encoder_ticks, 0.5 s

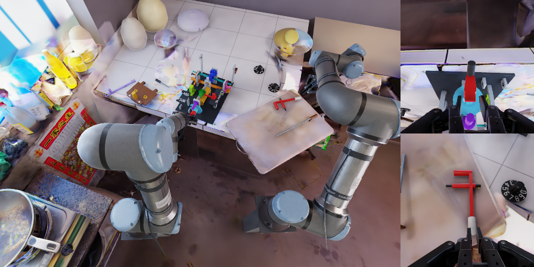R joints -112 -136 -65 -86 115 -126, 637 -594 70, -8 49 -87, 98 17 1, 12. L joints -95 -106 -141 20 76 195, 497 66 100, 64 -30 -71, 44 90 1, 34. Camera -122 18 1068, 47 0 -89, -4 -100 -2
771,500,1311,1070,3356,609,12,967,846,439,2275,2910,4269,34

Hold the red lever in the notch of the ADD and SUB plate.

770,498,1308,1073,3357,611,15,967,846,439,2275,2910,4269,33
